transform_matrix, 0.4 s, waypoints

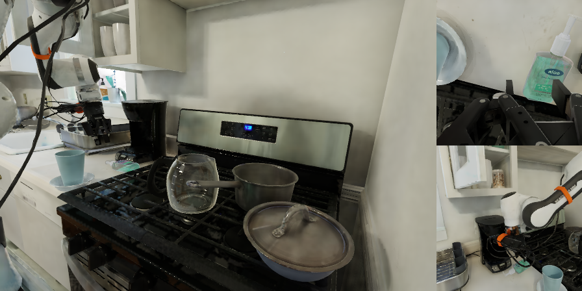R 469 378 139, 7 -22 -97, 94 33 -1, 48. Camera -36 -499 350, 84 50 -22, 52 -85 5
matrix: -0.324 0.943 0.071 0.469 0.916 0.332 -0.224 0.378 -0.235 -0.008 -0.972 0.139; gripper: 0.048

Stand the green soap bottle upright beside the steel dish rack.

matrix: -0.110 0.993 0.034 0.527 0.933 0.115 -0.341 0.407 -0.342 -0.005 -0.940 0.107; gripper: 0.049
